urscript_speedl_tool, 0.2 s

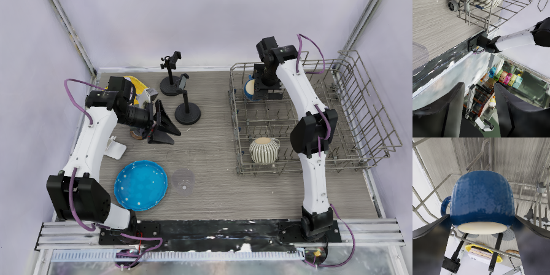R 181 803 680, 6 94 33, -4 34 -94, 80. L -110 700 408, 82 56 8, 55 -82 15, 39. Camera 968, -1 87 50, 100 1 0

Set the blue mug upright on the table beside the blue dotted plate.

speedl(in_tool([-0.002, 0.006, -0.111, 0.23, -0.31, -0.24]), a=5) # right
rq_move(139) # right
speedl(in_tool([0.000, 0.000, 0.000, 0.00, 0.00, 0.00]), a=5) # left
rq_move(138) # left
